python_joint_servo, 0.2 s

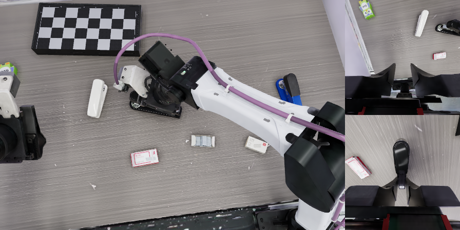R joints 39 120 90 -39 -10 -28, 338 -2 55, 15 37 -91, 94 -34 2, 24. L joints -6 64 60 -53 -1 1, 254 284 191, 54 -4 -84, -10 -100 -1, 49. Camera 120 11 733, 27 -5 -96, -12 -99 2
right.servo_j([0.689, 2.087, 1.575, -0.684, -0.178, -0.495])
right.gripper.move(0.024)
left.servo_j([-0.098, 1.112, 1.053, -0.931, -0.019, 0.010])
left.gripper.move(0.049)

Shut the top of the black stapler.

right.servo_j([0.698, 2.106, 1.572, -0.730, -0.162, -0.500])
right.gripper.move(0.000)
left.servo_j([-0.091, 1.093, 1.067, -0.923, 0.032, 0.067])
left.gripper.move(0.050)
